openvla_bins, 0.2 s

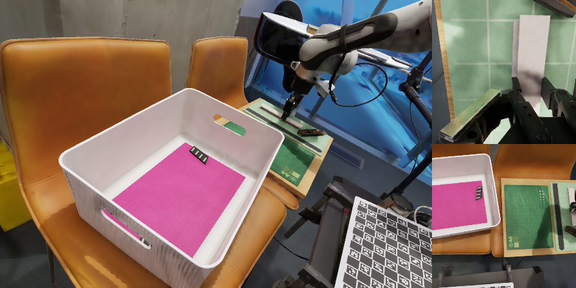R 287 -115 936, -27 78 57, -55 37 -75, 30. Camera 440, 27 -76 -60

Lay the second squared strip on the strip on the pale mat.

128 128 128 128 128 128 0
